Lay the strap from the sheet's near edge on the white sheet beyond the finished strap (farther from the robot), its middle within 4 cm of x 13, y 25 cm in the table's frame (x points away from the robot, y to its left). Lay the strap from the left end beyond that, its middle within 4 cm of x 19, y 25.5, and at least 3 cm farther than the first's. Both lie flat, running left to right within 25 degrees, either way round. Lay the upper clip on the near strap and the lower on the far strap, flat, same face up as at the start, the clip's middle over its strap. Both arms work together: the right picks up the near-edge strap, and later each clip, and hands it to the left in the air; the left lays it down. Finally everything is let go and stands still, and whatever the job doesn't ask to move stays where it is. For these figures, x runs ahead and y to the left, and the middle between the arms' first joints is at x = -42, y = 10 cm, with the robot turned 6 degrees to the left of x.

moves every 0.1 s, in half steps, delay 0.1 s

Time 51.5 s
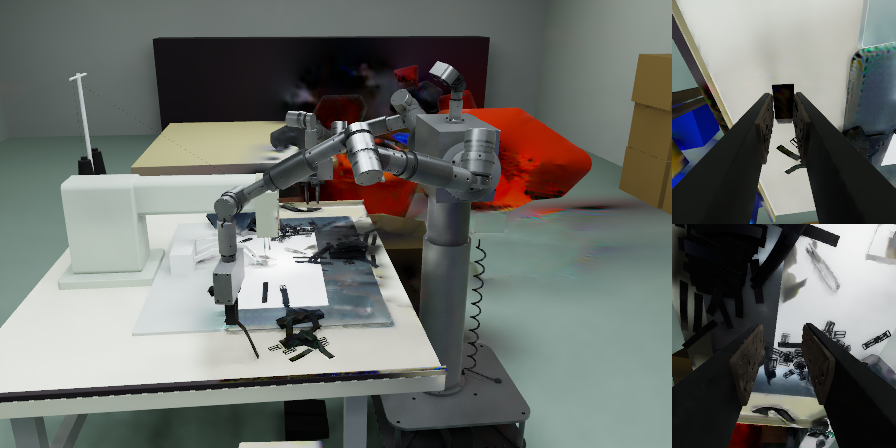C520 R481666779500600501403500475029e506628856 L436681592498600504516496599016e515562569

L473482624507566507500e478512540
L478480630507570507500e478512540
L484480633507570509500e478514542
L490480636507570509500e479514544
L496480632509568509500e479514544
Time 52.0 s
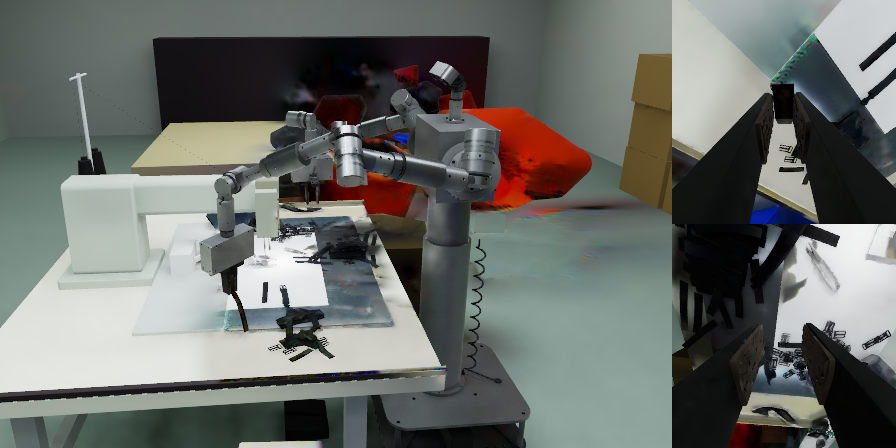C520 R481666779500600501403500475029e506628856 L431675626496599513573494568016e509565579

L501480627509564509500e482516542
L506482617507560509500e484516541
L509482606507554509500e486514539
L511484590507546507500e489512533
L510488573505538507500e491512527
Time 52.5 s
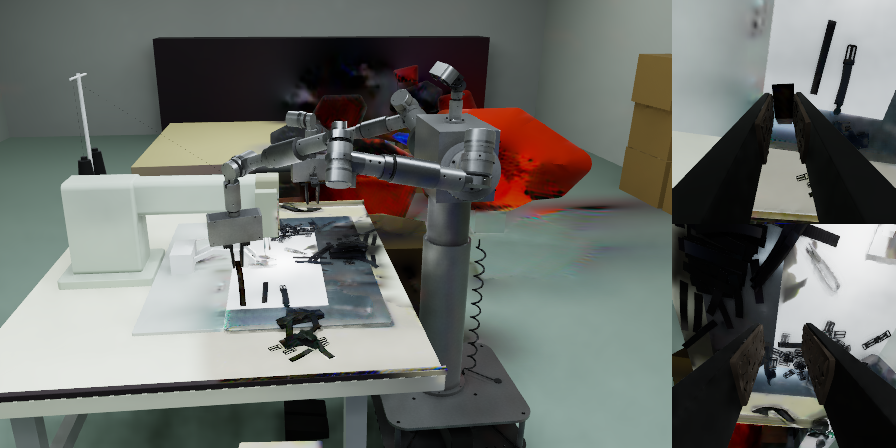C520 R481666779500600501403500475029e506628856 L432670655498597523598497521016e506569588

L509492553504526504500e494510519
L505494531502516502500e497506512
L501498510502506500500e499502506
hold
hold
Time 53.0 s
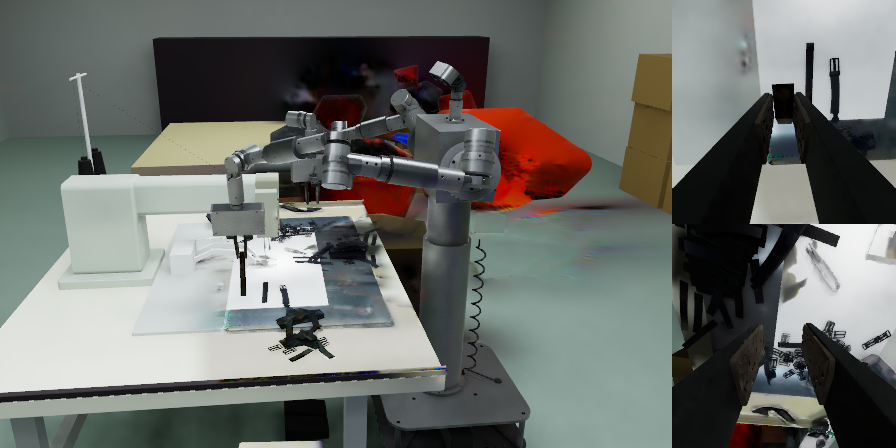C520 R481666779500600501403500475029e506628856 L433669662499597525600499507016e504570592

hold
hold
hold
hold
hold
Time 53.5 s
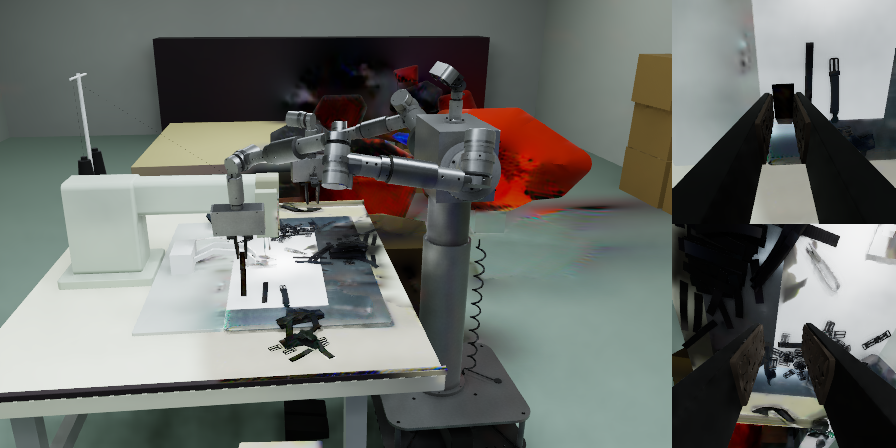C520 R481666779500600501403500475029e506628856 L433669662499597525600499507016e504572594

L495514512e497510514
L486548539e487538545
L481590570e482574581
L490622595e487600605
L504630601e499606610
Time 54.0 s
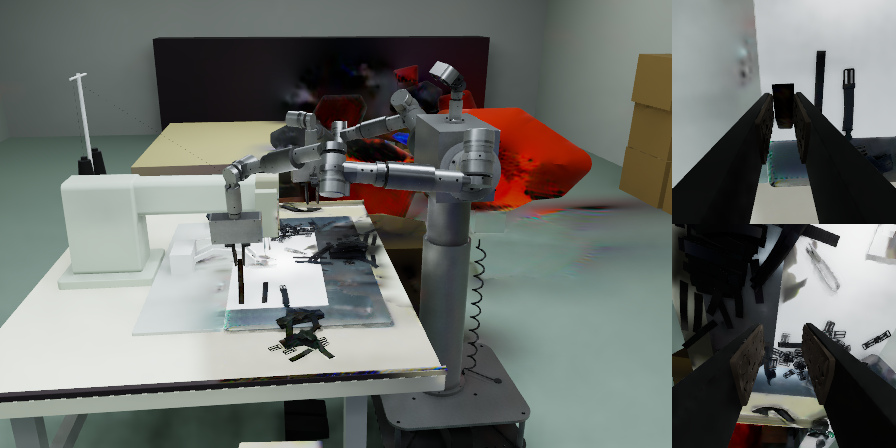C520 R481666779500600501403500475029e506628856 L429685674498597525600500508016e502582605

L515614588e508592595
L518576556e510560561
L512532523e506524523
L502506504
hold
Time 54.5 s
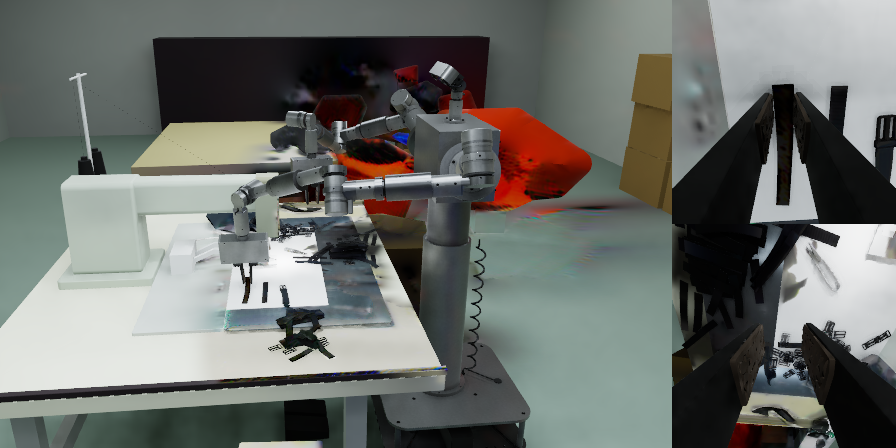C520 R481666779500600501403500475029e506628856 L432701687499597525600499508016e503597620

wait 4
L500502500
L500504502
L500506502
L502506502
L500504502
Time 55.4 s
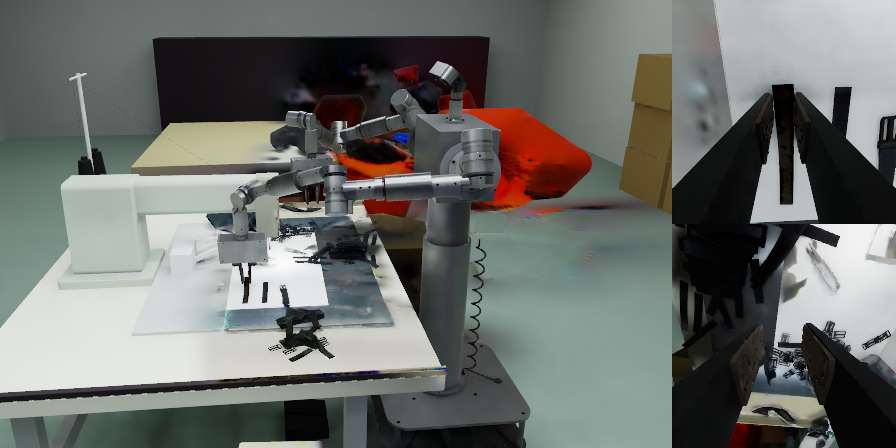C520 R481666779500600501403500475029e506628856 L431702687499597525600499508016e503597621

L500504502
L500506502
L500506502
L502506504
L502504504
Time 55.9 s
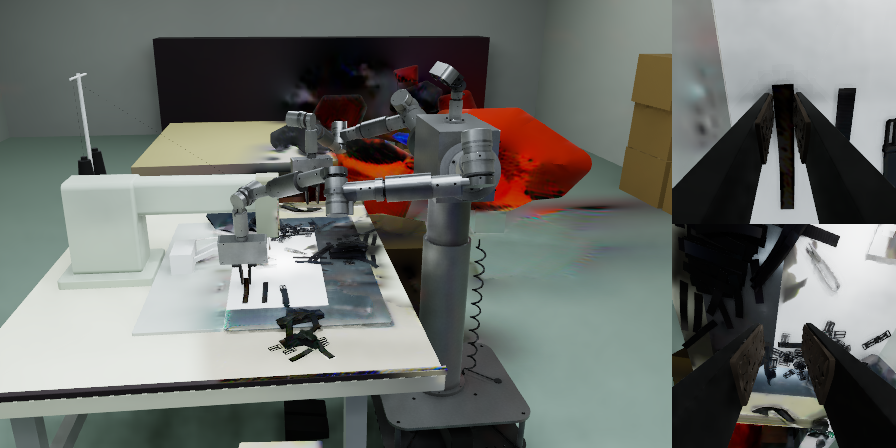C520 R481666779500600501403500475029e506628856 L431703687499597525600499508016e503598622

L500504502
L500504502
hold
hold
hold
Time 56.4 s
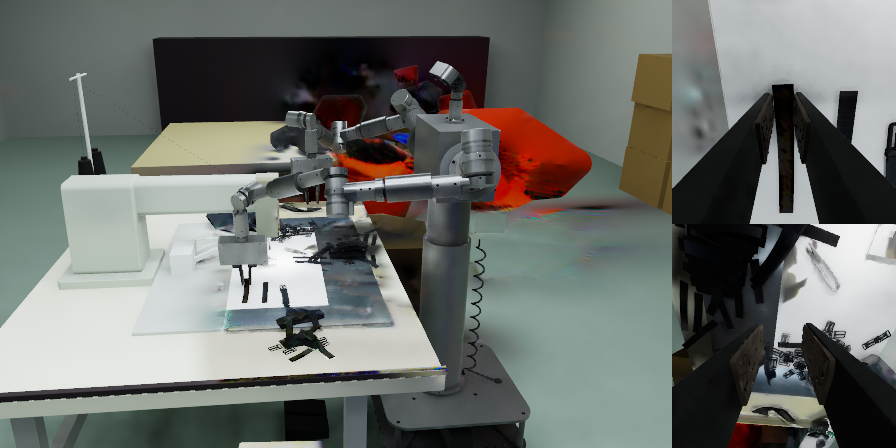C520 R481666779500600501403500475029e506628856 L431703688499597525600499508016e504599623

hold
L500500500500500500518
L500500500500500500518
L500500500500500500506
hold
hold
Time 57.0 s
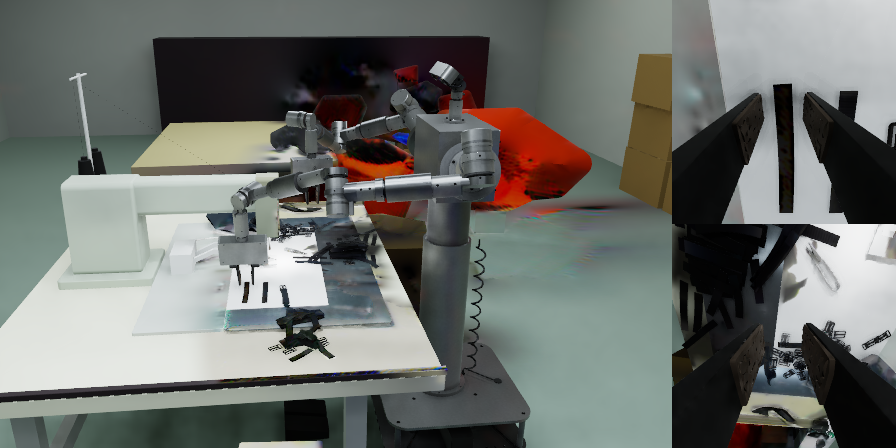C520 R481666779500600501403500475029e506628856 L431703688499597525600499508033e503598622

hold
L500490496
L501478490
L499474486
L497472488
L499472488
L499478492
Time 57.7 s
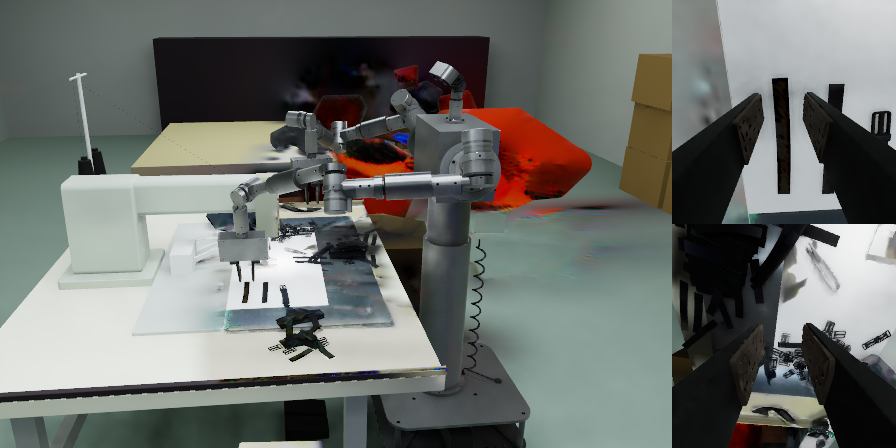C520 R481666779500600501403500475029e506628856 L432697685499597525600499507033e502594618

L498490496
hold
hold
hold
L506500497500502500500e499498492
L529504491504508496500e500500466
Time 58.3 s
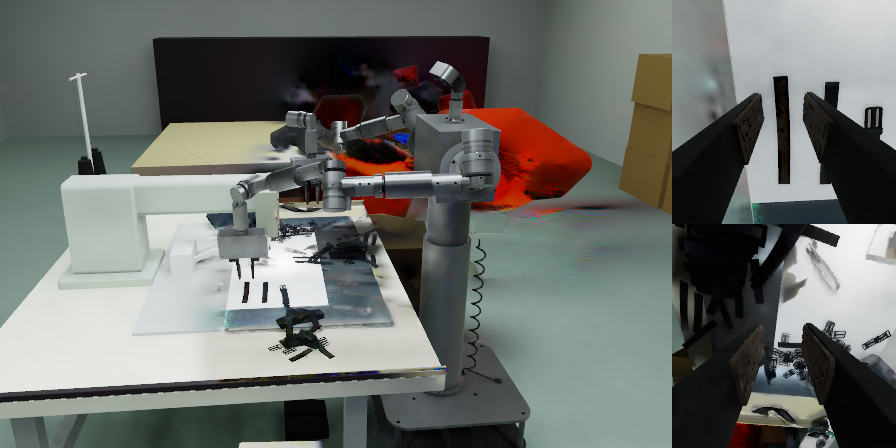C520 R481666779500600501403500475029e506628856 L433697685499597525600499507033e502593613

L558506486509516491500e501504436
L579500478513524489500e503506410
L589486477517528494500e511504391
L591470475520530498500e518502381
L587456475520530500500e526502386
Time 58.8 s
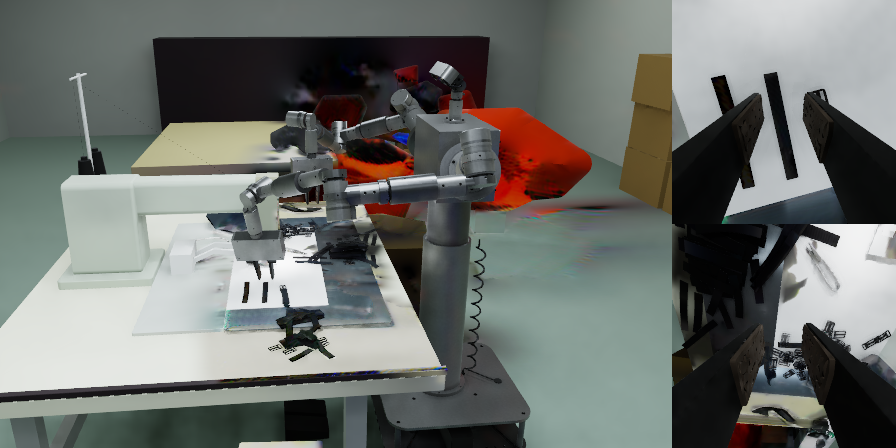C520 R481666779500600501403500475029e506628856 L455692681513592538598494480033e505593592

L573452475518526504500e528500402
L554458479514520505500e526498422
L534474483508512505500e519500452
L513490493e508500479
hold
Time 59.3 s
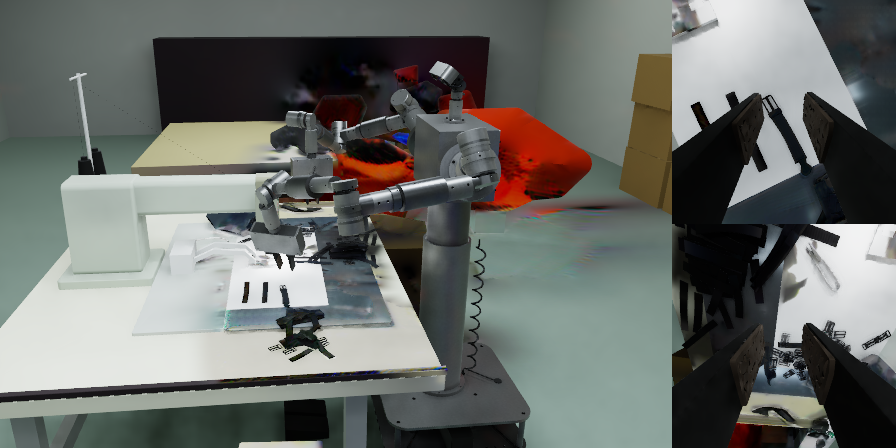C520 R481666779500600501403500475029e507629856 L466685677515589543595499468033e509593577

hold
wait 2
R492504503498506502500e508510501
R469522513492524501500e532534505
R446546539488544503500e563562511
R432570577490562501500e593578516
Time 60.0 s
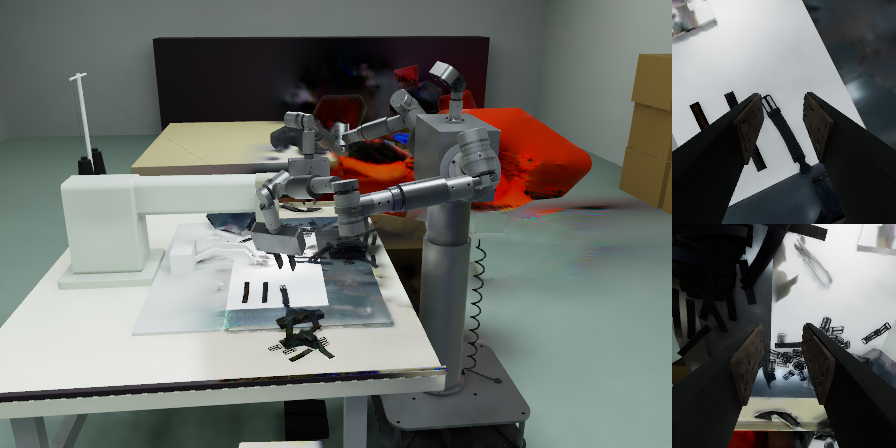C520 R472672785497600495400497497029e517637857 L466685677515589543595499468033e509593576

R435594624494574497500e613582516
R457610666500578496500e627576515
R491614686507574493500e627560513
R517598671509560491500e606542509
R522564613509536493500e566522505
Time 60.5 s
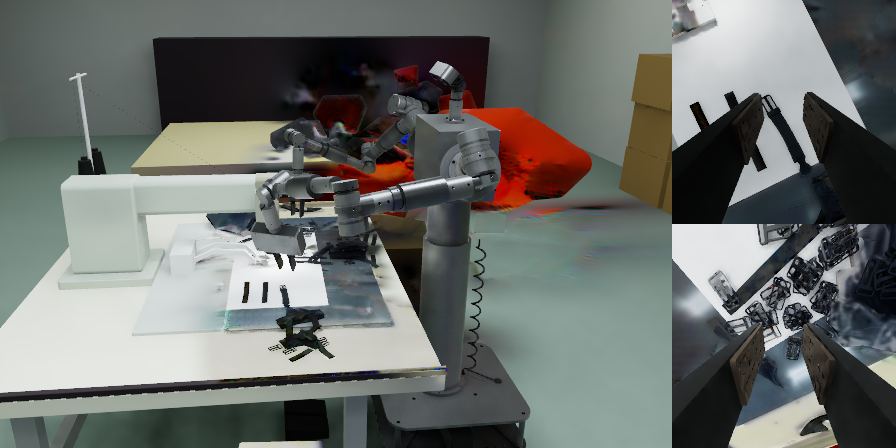C520 R466695823499600499416499554029e539651860 L466685677515589543595499468033e509593576

R513526546504514496500e526508501
R503506506
hold
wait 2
R500504500
R500510500
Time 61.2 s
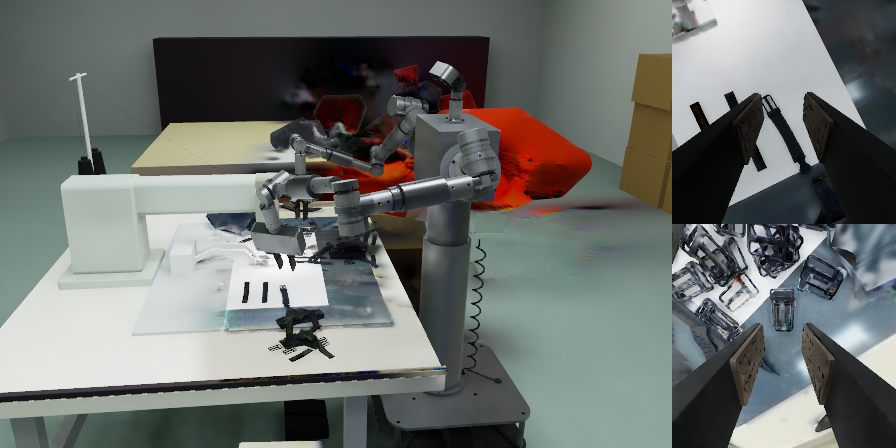C520 R467699828500600501419499559029e546653861 L466685677515589543595499468033e509593576

R500512502
R500512500
R500510500
R500510500
R500508500
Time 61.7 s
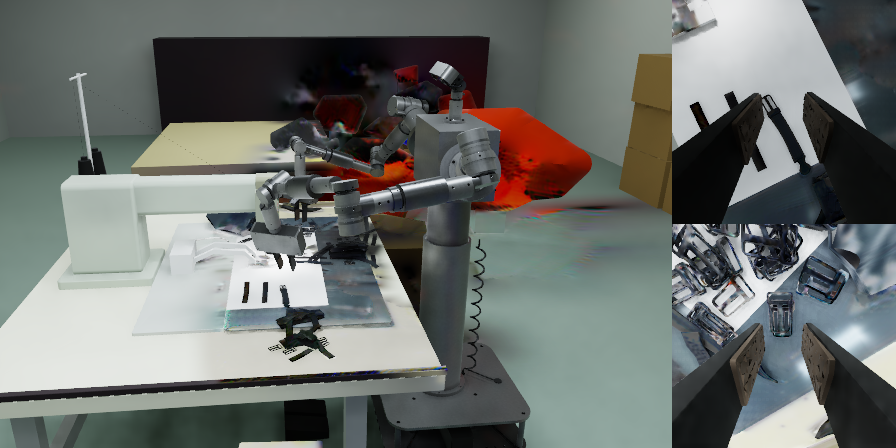C520 R467701828499600501419499559029e547654860 L466685677515589543595499468033e509593576

R500508500
R500508500
R500508500
R500508500
R502508500500498500500
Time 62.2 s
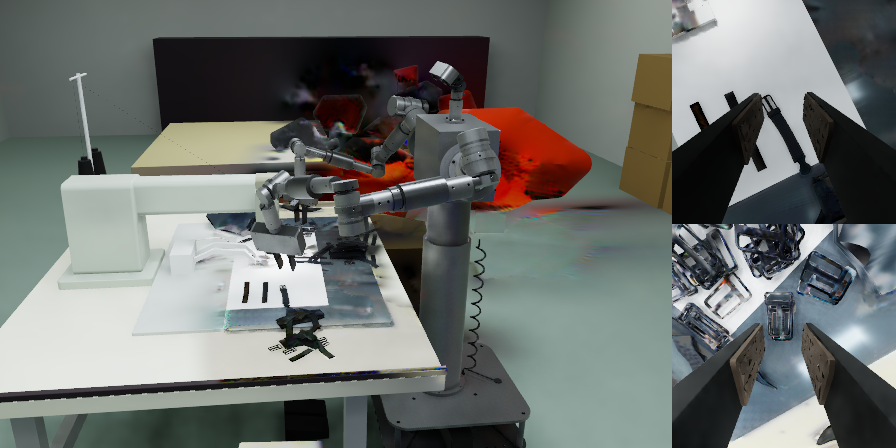C520 R467703828499600501419499559029e547654860 L466685677515589543595499468033e509593576

R502508500
R500508500
R500508500
R500506500
hold
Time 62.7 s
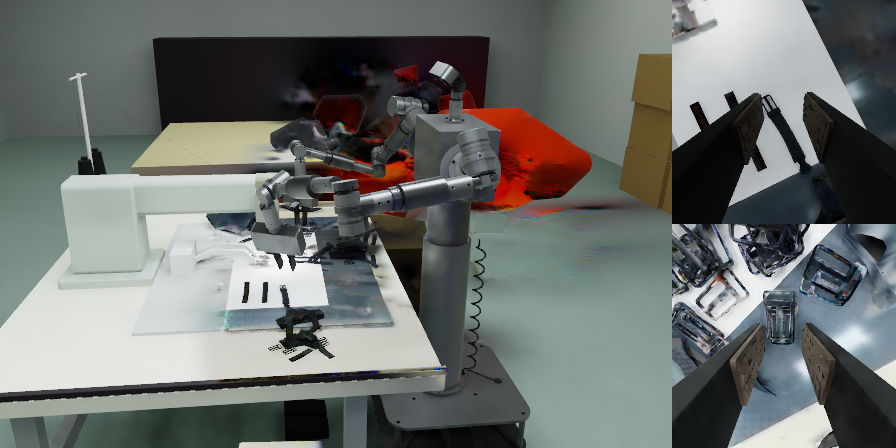C520 R467705828499600501418499558029e548654860 L466685677515589543595499468033e509593576

hold
hold
hold
R500502500
R500504500
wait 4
R500494500
R500488500
R500492500
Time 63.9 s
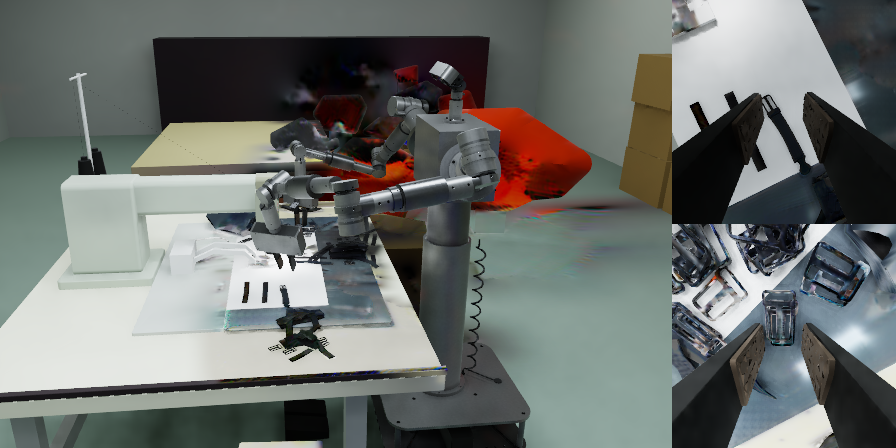C520 R467705828500600501418499558029e548655860 L466685677515589543595499468033e509593576

hold
hold
hold
R500500500500500500485
R500500498500500500485
R500500500500500500494
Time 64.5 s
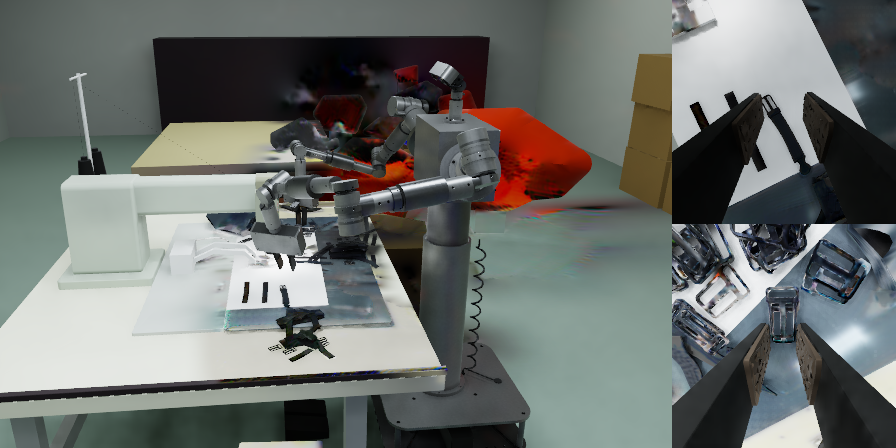C520 R467705828500600501418499558018e548654860 L466685677515589543595499468033e509593576

hold
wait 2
R498494498500500500507
R500490500
R500482500
R500474500
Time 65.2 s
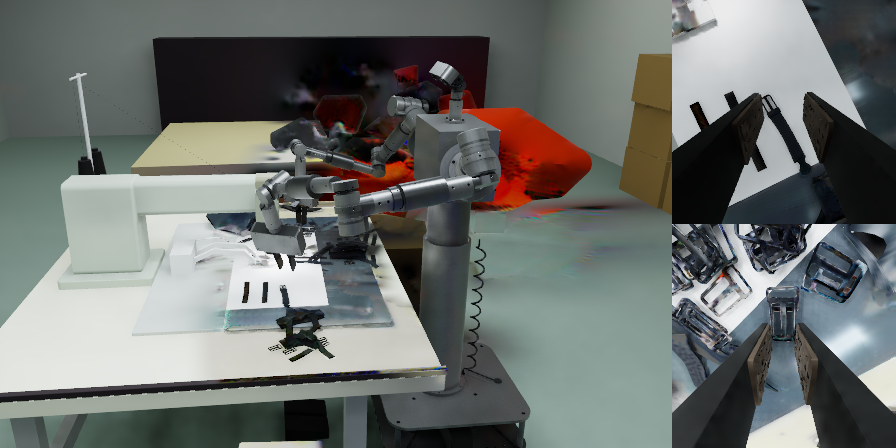C520 R468703828500600501418499558018e547654860 L466685677515589543595499468033e509593576

R500470500
R500470500
R498472500
R498478500
R500490500
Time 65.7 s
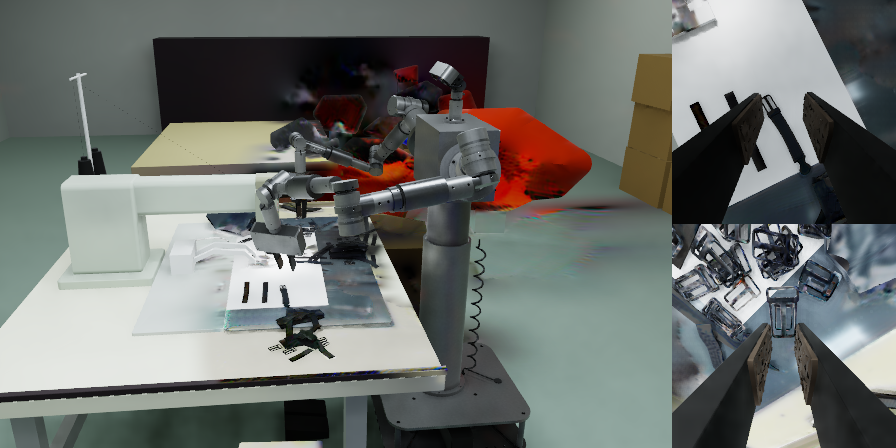C520 R467696828500600501418499558018e545653861 L466685677515589543595499468033e509593576

hold
hold
hold
L508502505500502500500e502508500
L530508523504510500500e504528500
L558516546508518501500e510556501
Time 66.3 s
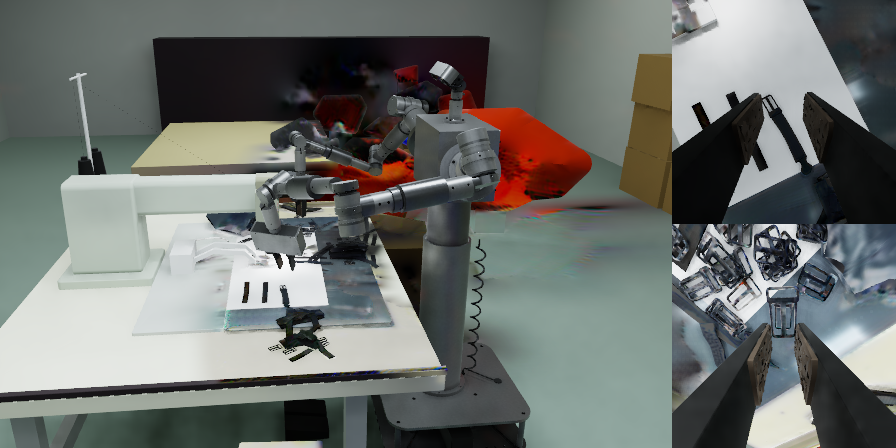C520 R467695828500600501418499558018e545653861 L467685679516588544594501465033e510598576

L578516564512524503500e518582502
L585508573517526508500e528602503
L579496575521522510500e540612502
L563484569523516512500e550616503
L544472557525510515500e558612504
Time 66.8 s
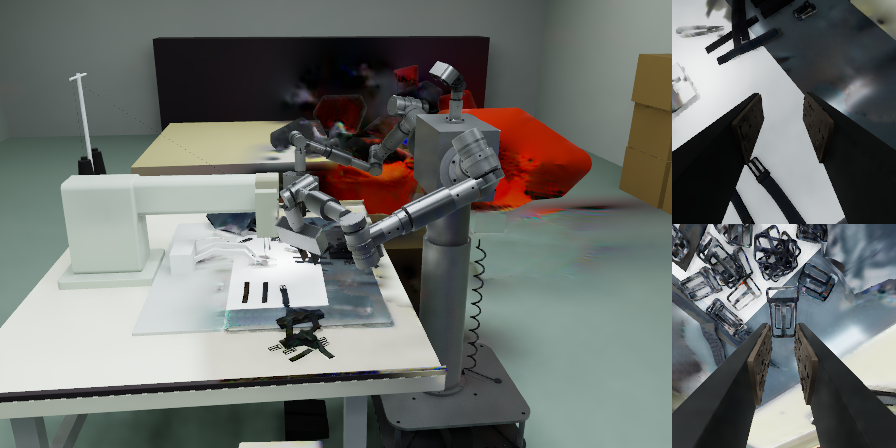C520 R467695828500600501418499558018e545653861 L486685697518582554584516448033e517620577

L524466541525502515500e562602504
L505466525521496514500e560586504
L497474512515494510500e550564505
L496484504510496505500e532538503
L498494500e514516501
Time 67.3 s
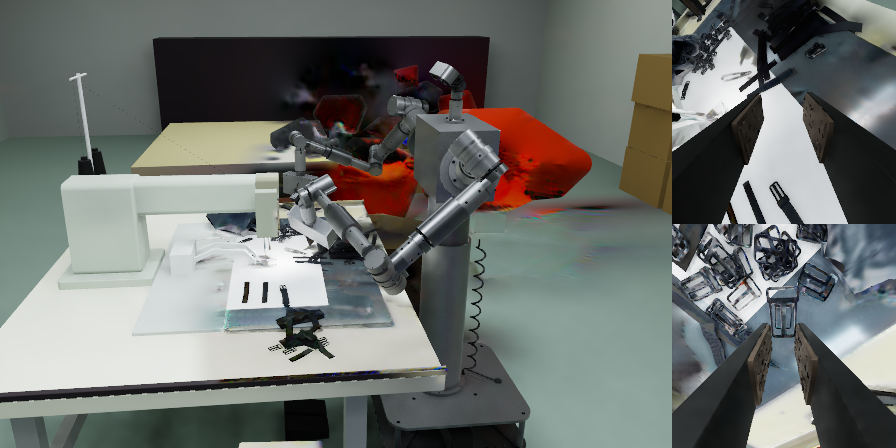C520 R467695828500600501418499558018e545653861 L487677703508574567582533453034e529639578

hold
hold
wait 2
R497500492e494500497
R492500463500500502500e485504488
R486502422499498506500e472508475
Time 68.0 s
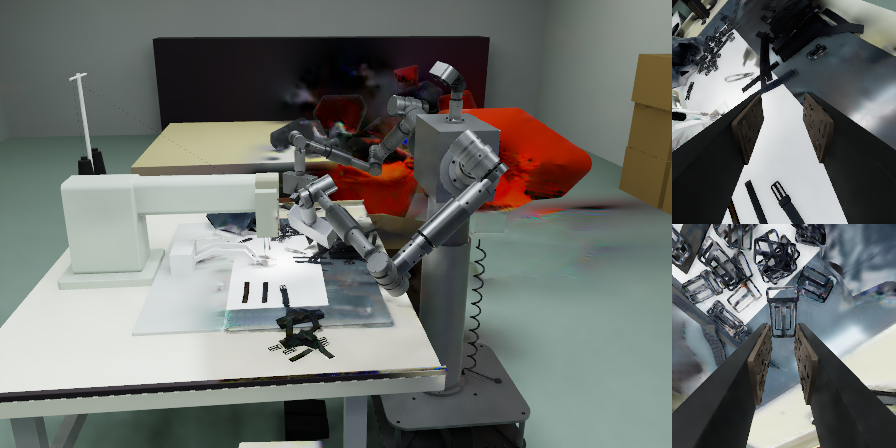C520 R467695826499600501419499558018e542653859 L488677703508574567582533453033e530641578

R482502382499496508500e460510462
R481498351497496512500e447510450
R486490326497496514500e438508439
R498484309498494518500e431504431
R509480300496492522500e427498424
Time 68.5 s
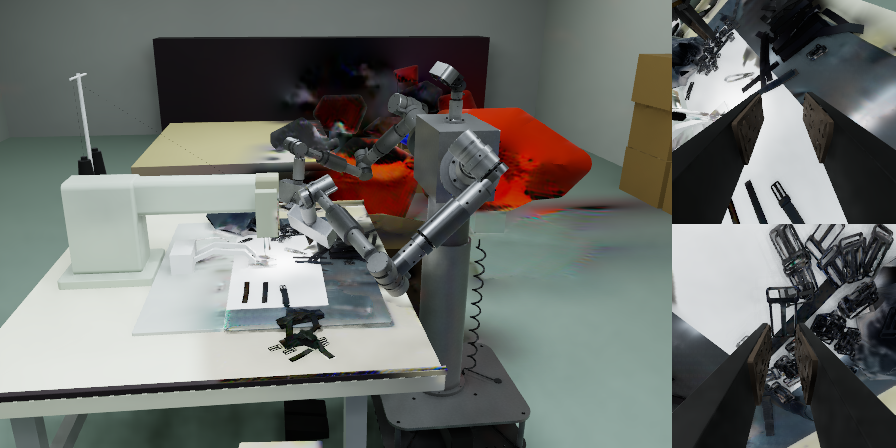C520 R464694786488599500418490557018e529654846 L488677703508574567582533453033e530641578

R523476297496490522500e426492420
R539472303496488524500e424484416
R551470316493488525500e430478418
R561474337492488523500e436472421
R565480358492488521500e441468426
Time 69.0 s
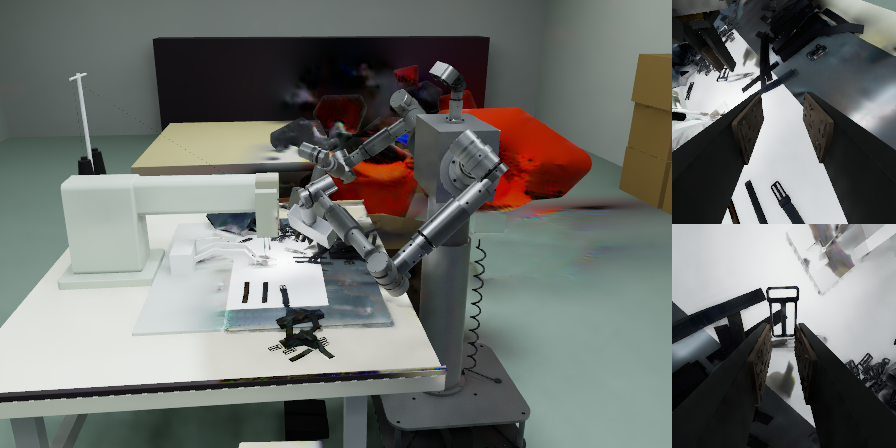C520 R474688737468594492418476552018e512651827 L488677703508574567582533453033e530641578

R564486382492490521500e449466430
R558490407494490519500e458468439
R549492431494490516500e467470448
R537496452497492512500e476476461
R521498474497496506500e486486476
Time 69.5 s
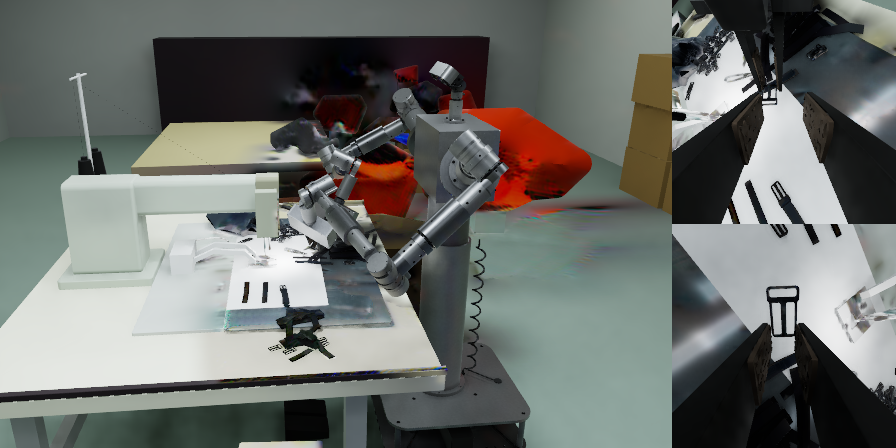C520 R489686714455588484418466547018e502644813 L488677703508574567582533453033e530641578

R507498489e495494491
hold
hold
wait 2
L502504504
L501508508
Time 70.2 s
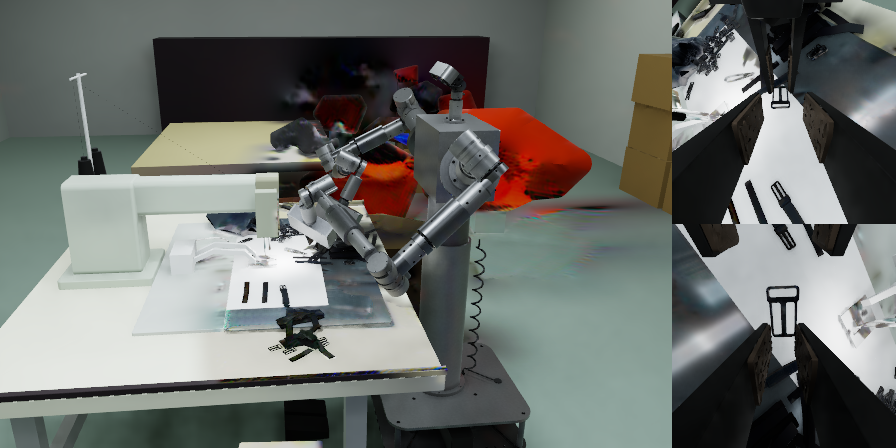C520 R489686713454587483418466547018e500643811 L488677703508574567582533453033e530641579

L499508510
L499508508
L501508508
L501506508
L499506506
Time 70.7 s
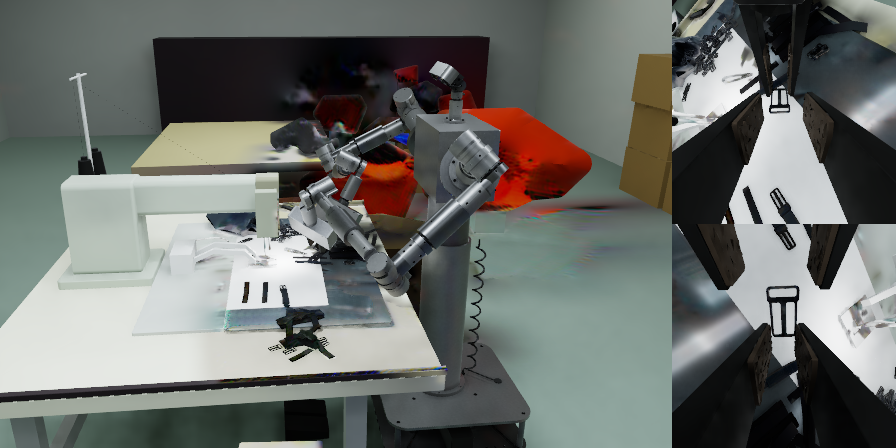C520 R489686713454587483418466547018e500643811 L488679705508574567582533453033e530642580

L500506504
L500504504
L500504504
L500504504
L502504504
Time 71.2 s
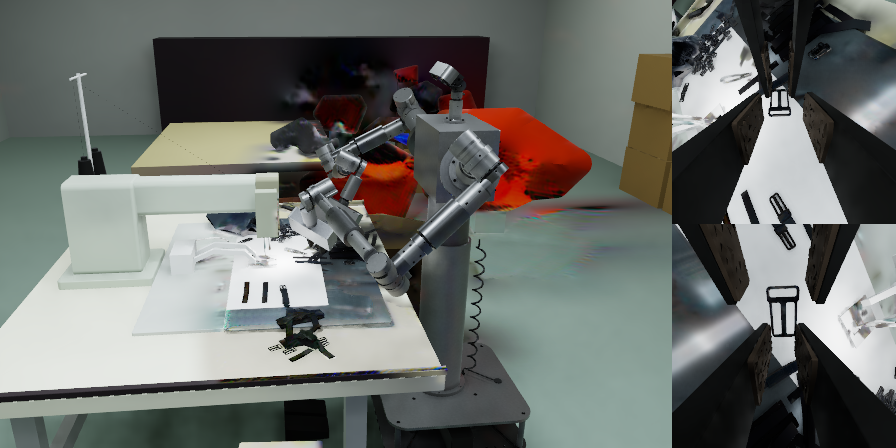C520 R489686713454587483418466547018e500642811 L488681706508574567582533453033e530642581

L502502504
L500502504
L500504504
L500504504
L500502504
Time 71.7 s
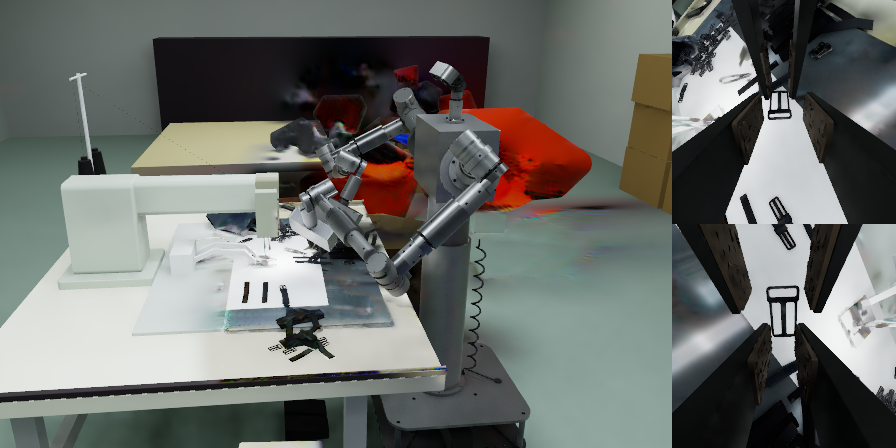C520 R489686713454587483418466547018e500642811 L488681707508574567582533453033e530643582

L500502504
L500504504
L500504504
hold
hold
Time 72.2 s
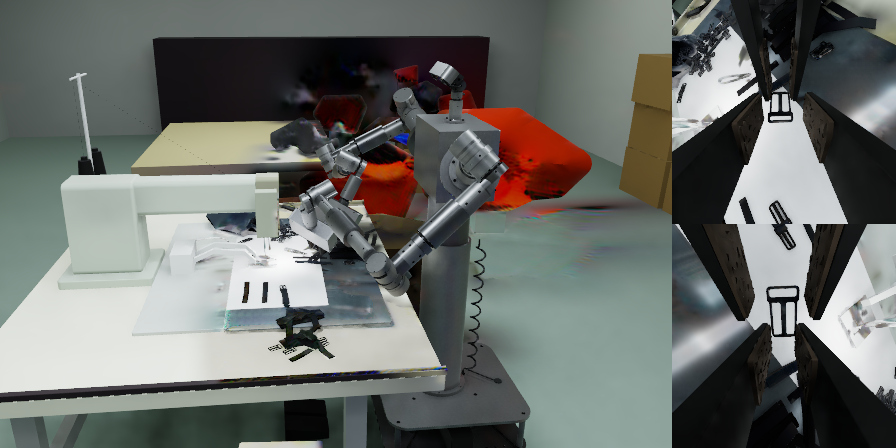C520 R489686713454587483418466547018e500642811 L488682708508574567582533453033e530643582

hold
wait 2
L500500500500500500479
L500500500500498500479
L500500500500500500492
L500502500500500500494
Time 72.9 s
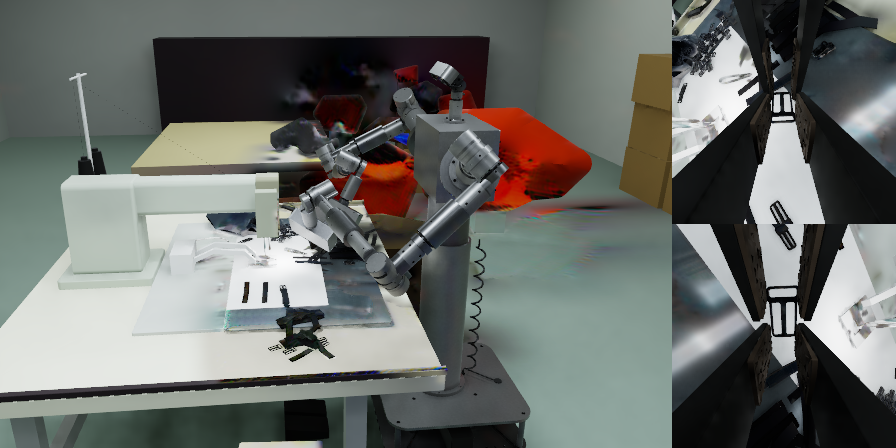C520 R489686713454587483418466547018e500642811 L488682708508574567582533453019e530643583

L500500500500500500494
L502500500500500500494
L500500500500500500504
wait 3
R500500500500500500514
R500500500500500500512
hold
hold
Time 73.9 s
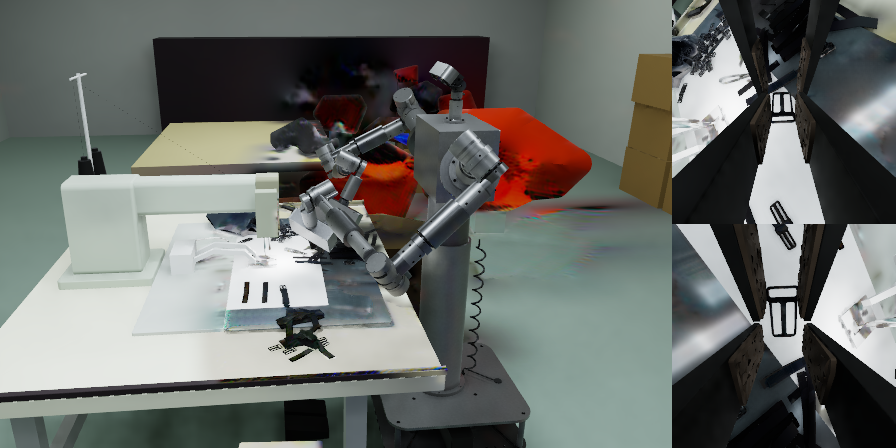C520 R489686713455587483418467547030e501643811 L488682708508574567582533453019e530643583

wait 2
R506490503
R512480505
R514476505e525526491
R514474503e531534487
R516478504
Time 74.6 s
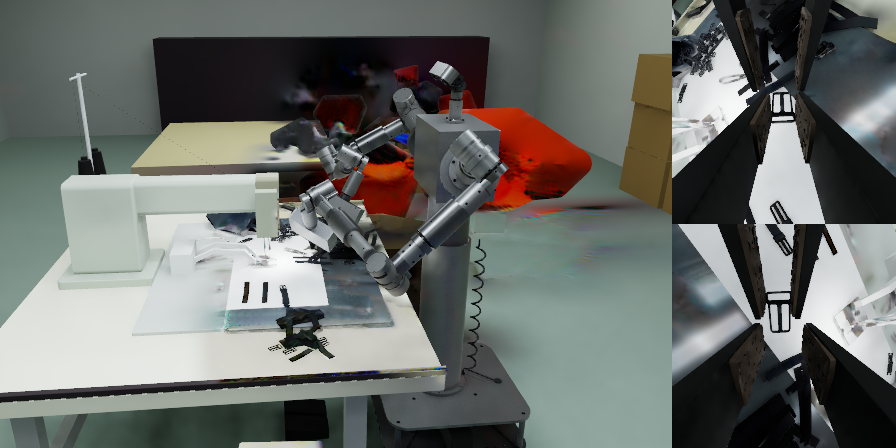C520 R491681714454587483419466547030e503645809 L488682708508574567582533453019e530643583

R514476505
R514476505e520518486
R508486503e527526489
R504498500
hold
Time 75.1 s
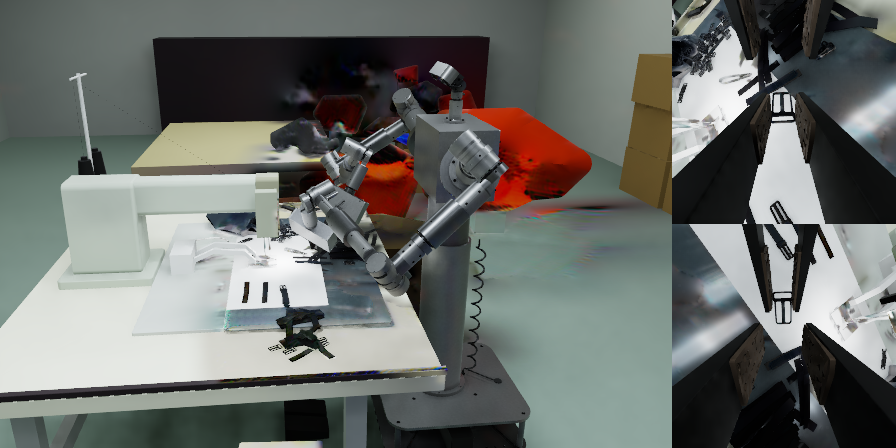C520 R494677715454587483418466547030e507649807 L488682708508574567582533453019e530643583

hold
hold
L483500492500494498500e502502500
L438502474505482492500e508510501
L391506446510468483500e516520504
L364518418513458475500e523526506
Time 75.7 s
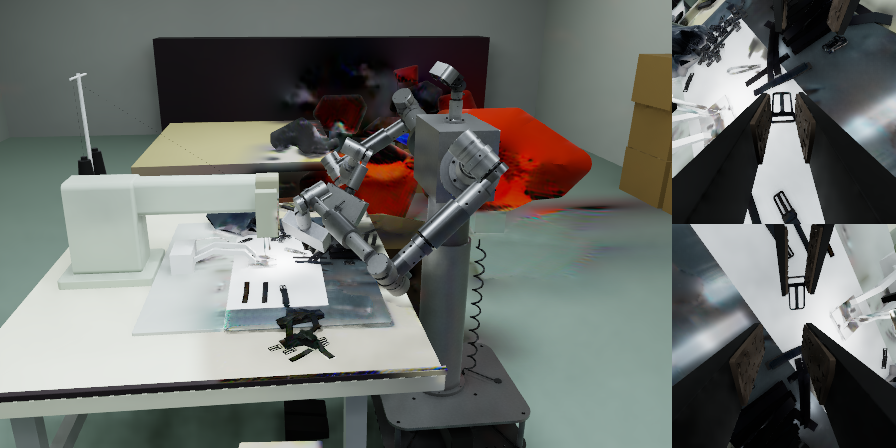C520 R494677715454587483418466547030e507649807 L471683700502570571591528470019e533646583

L364536395515452469500e527530509
L387552386518452464500e531532507
L419562391520458464500e529530509
L449558412517468472500e525524507
L477540447512480481500e516516504
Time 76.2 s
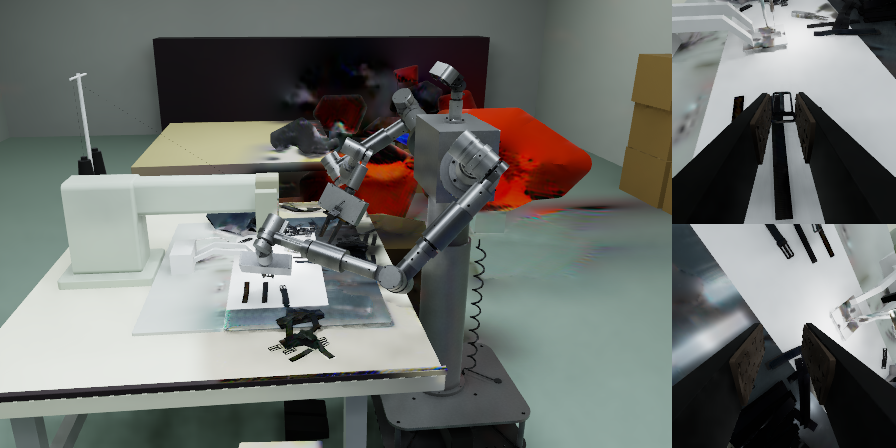C520 R494677715454587483418466547030e507649807 L448695675493561579600504506019e538651585

L494516481505492492500e508506503
hold
hold
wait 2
L500504502
L500506504
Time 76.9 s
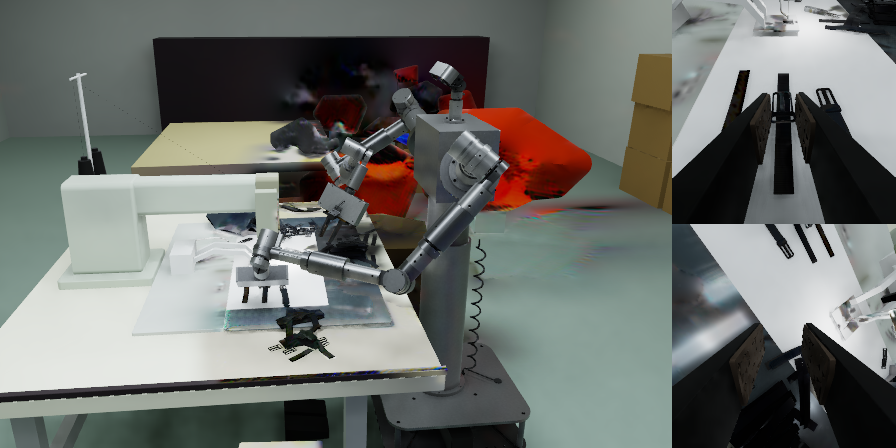C520 R494677715454587483418466547030e507649807 L448698673493559581600500509019e540653585

L499506506
L500506504500502500500
L500506504
L500506504
L502506504
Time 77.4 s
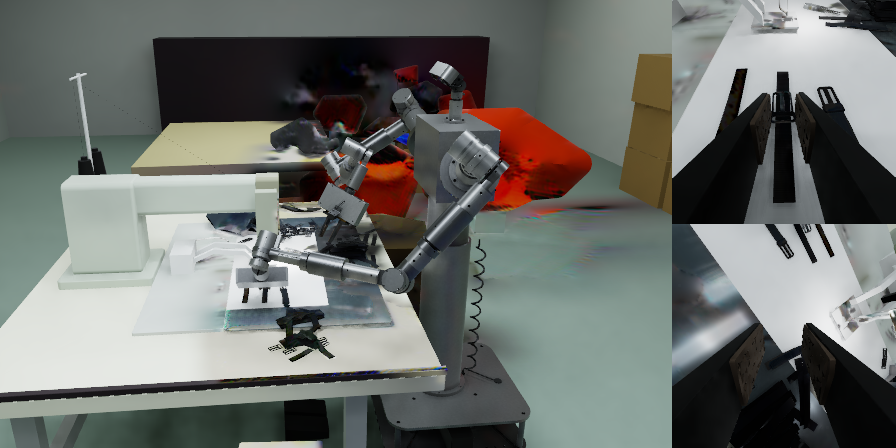C520 R494677715454587483418466547030e507649807 L448700674494559581600500508019e539653586

hold
L500502500
L498504500
L498504500
L500504500
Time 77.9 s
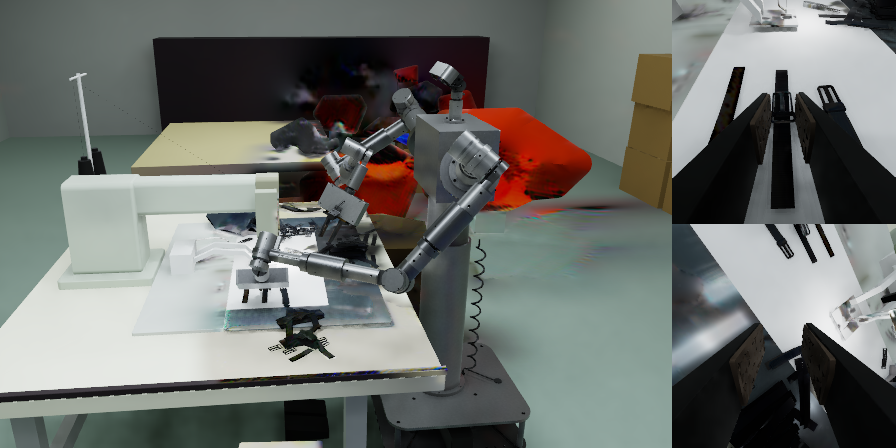C520 R494677715454587483418466547030e507649807 L448701674494559580600500508019e539653587

L500506500
L500506500
L500504500
L500504500
L500504500
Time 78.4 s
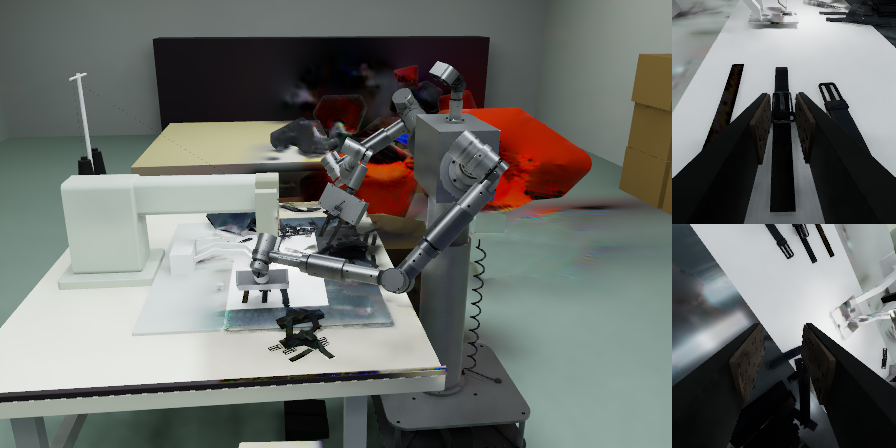C520 R494677715454587483418466547030e507649807 L448702674494559580600500508019e539653587

L498504500
hold
hold
hold
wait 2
L500500500500502500515
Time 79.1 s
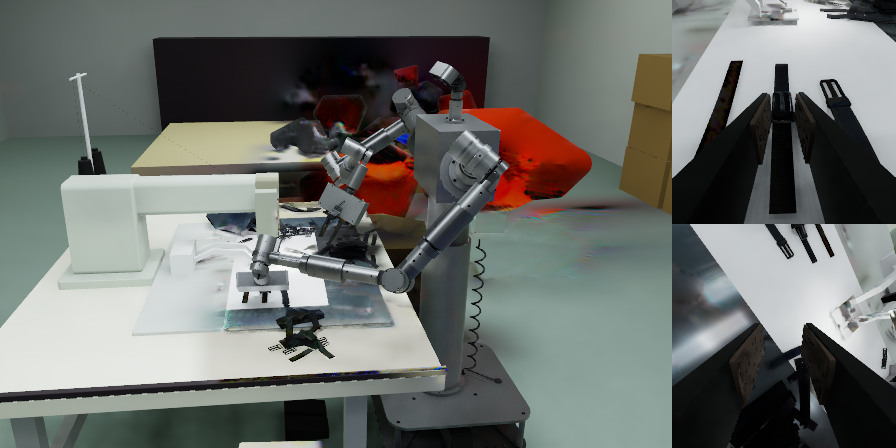C520 R494677715454587483418466547030e507649807 L448703674494559580600500508023e539653587

L500500500500502500515
L500500500500500500506
hold
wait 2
L500488498
L501476494
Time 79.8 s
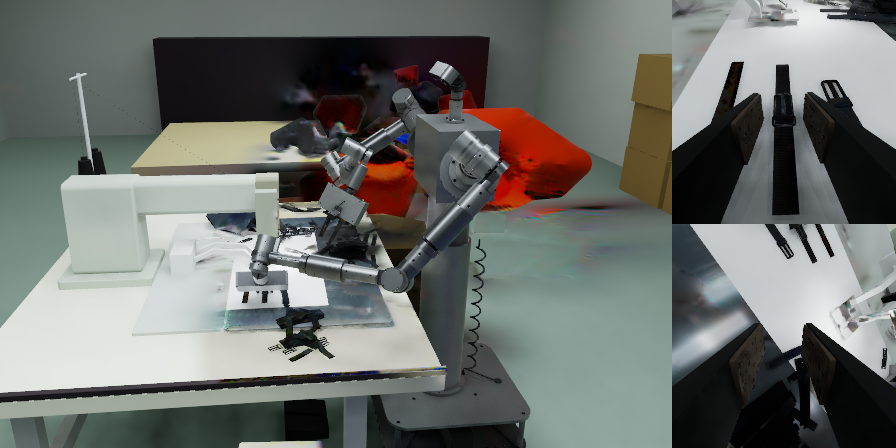C520 R494677715454587483418466547030e507649807 L448701674494559581600500507034e539653587

L501472494
L501474492
L501474492
L501478494
L500490496
